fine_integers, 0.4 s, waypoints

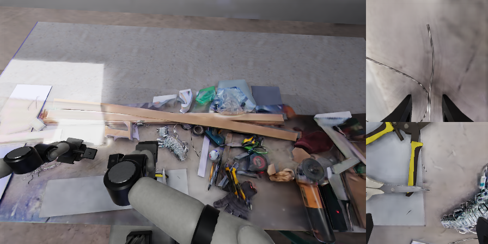R 296 -177 160, -2 1 -100, 100 -1 -2, 89. L 372 166 12, 1 0 -100, -98 19 -1, 27. Camera 235 -278 691, 39 -4 -92, -4 -100 3
29575,-17686,15962,-22191,-21990,93,8890,37187,16579,1186,-19924,24228,-83,2686

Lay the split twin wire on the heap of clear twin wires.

29575,-17686,15962,-22191,-21990,93,8880,37287,16533,1193,-19917,24242,-44,0
